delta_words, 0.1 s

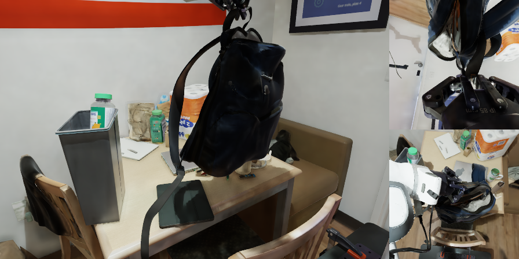R 131 -55 759, 47 66 59, -80 3 60, 17. Camera 603, -1 36 93, 100 3 0

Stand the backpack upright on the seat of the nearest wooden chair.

R right 37 up 12 near 35 tipaway 3 cw 5 tipright 1 close 17
